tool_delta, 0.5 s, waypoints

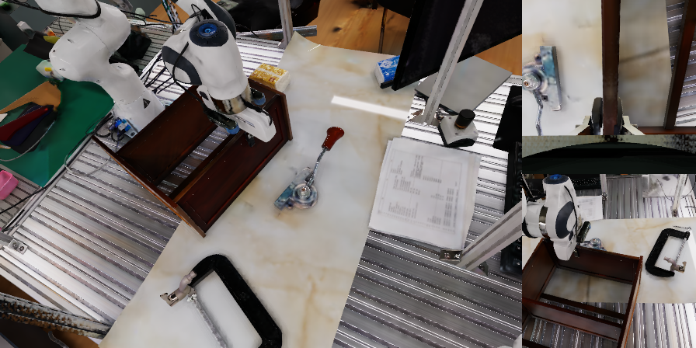R -156 638 513, 1 100 1, -76 0 65, 12. Camera 795, -16 84 53, 98 19 0

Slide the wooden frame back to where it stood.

R496483499499502501488
